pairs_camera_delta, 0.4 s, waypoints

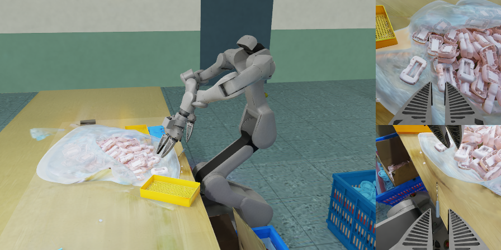R -24 86 2018, -15 98 -14, -95 -10 30, 36. L -144 152 1826, -49 86 15, -65 -48 59, 29. Camera 839, 0 -94 -34

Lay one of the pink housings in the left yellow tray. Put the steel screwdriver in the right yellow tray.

R: position x=+4 y=+4 z=+0 rotation rx=+1.5 ry=-1.1 rz=-0.3 grip=-1 | L: position x=-8 y=-6 z=+3 rotation rx=-0.9 ry=-1.8 rz=-0.1 grip=-1
